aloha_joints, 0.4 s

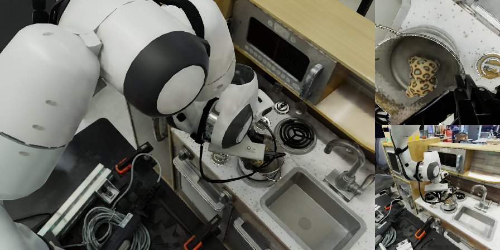R joints 3 47 -2 -118 -19 171 -17, 575 20 148, 10 -7 -99, -60 79 -12, 5. Camera 137 -292 1084, 34 42 -84, 78 -62 0
[0.051, 0.815, -0.040, -2.064, -0.333, 2.989, -0.301, 0.06]

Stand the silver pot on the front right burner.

[0.044, 0.838, -0.039, -2.041, -0.326, 2.988, -0.300, 0.01]
